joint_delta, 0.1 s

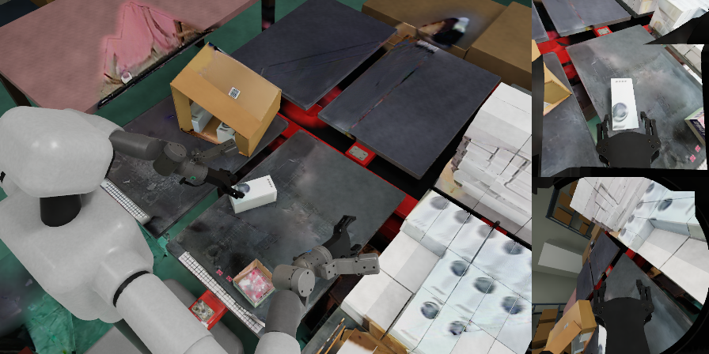R joints 39 95 -67 -123 141 -29 -16, 486 -395 207, 92 -7 -38, -34 -60 -73, 72. L joints -54 37 76 -113 -102 29 51, 441 -11 93, 56 -42 -71, -47 -87 15, 72. Camera -46 -560 1176, 43 38 -82, 67 -75 0

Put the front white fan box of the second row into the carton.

R500500500500500500500501 L498470524495531501556501
